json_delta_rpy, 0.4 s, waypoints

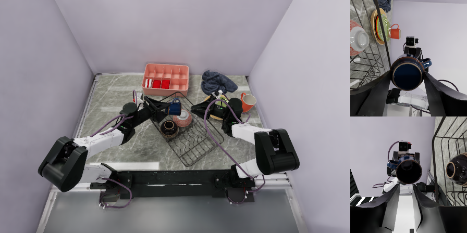R 301 -99 226, 43 90 -2, -2 -1 -100, 26. L 298 33 226, 64 -76 -12, 9 -7 99, 66. Camera -126 10 857, 51 -2 -86, -1 -100 2

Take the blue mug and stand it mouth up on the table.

{"right": {"position": {"x": -0.8, "y": 0.4, "z": 0.2}, "rotation": {"roll": -0.2, "pitch": 0.0, "yaw": 0.2}, "grip": 0.32}, "left": {"position": {"x": -1.3, "y": 0.4, "z": 30.4}, "rotation": {"roll": -3.9, "pitch": -4.4, "yaw": -1.1}, "grip": 0.29}}
